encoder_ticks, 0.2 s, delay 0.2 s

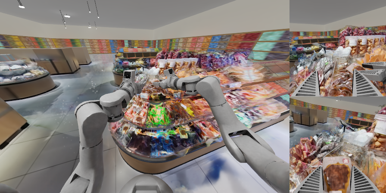R joints -20 -32 -14 -125 47 -68 -10, 715 -88 1272, 87 38 -33, 45 -88 16, 65. L joints 42 4 16 -157 -31 77 32, 590 56 1337, 97 -23 -10, -23 -97 0, 78. Base. Camera 53 25 1551, 84 -1 -55, 0 -100 1
1818,1686,1892,626,2578,1277,1931,65,2529,2097,2228,266,1698,2924,2407,78,0,0,2048

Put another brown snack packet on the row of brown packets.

1826,1682,1853,675,2546,1331,1951,64,2529,2097,2228,266,1698,2924,2407,80,0,0,2048
